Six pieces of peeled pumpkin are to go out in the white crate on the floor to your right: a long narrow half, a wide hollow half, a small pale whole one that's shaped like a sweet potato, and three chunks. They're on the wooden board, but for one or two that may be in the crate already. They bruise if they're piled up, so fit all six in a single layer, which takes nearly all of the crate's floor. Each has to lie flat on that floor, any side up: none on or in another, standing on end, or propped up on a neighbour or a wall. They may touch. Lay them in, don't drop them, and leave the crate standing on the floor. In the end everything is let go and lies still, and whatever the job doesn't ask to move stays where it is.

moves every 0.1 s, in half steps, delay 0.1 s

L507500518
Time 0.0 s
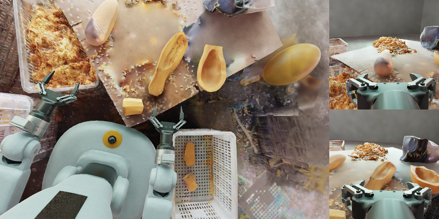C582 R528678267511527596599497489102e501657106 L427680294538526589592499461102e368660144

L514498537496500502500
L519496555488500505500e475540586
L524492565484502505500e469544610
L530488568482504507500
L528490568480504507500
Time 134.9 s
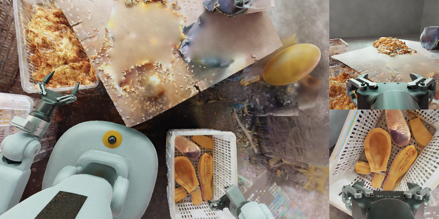C582 R587701156498598482587510547101e569540154 L427680294538526589592499461102e368658141

hold
hold
hold
hold
hold
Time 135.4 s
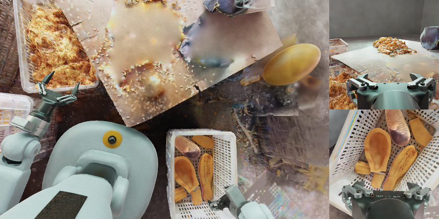C582 R587701156498598482587510547101e569540154 L427680294538526589592499461102e368658141

hold
hold
hold
hold
hold
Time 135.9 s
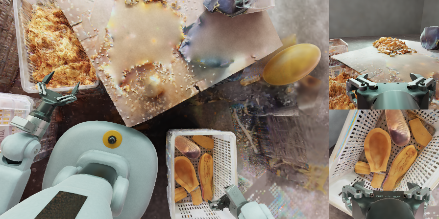C582 R587701156498598482587510547101e569540154 L427680294538526589592499461102e368658141

done
